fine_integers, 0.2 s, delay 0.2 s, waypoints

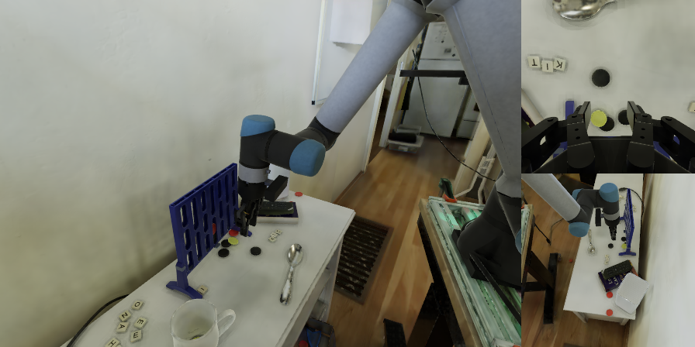R 555 20 100, 9 -1 -100, 6 100 -1, 43. Camera 323 548 525, 32 -85 -42, -93 -36 1
55473,1988,10032,984,30484,-144,4307

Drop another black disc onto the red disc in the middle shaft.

54297,653,3937,1018,31483,55,4348
